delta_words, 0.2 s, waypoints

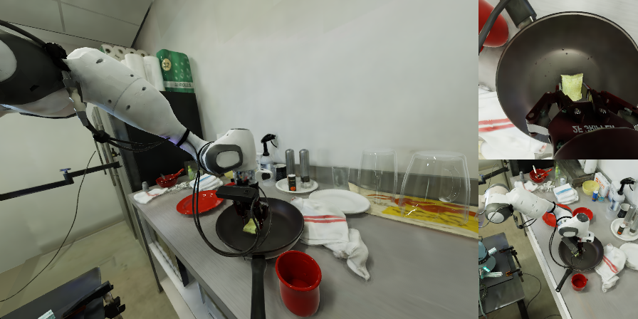R 3 354 485, 1 100 -4, -84 3 55, 47. Camera 394, -3 22 98, 99 13 0

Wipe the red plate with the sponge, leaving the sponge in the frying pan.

R right 2 down 5 tipaway 2 ccw 1 close 39
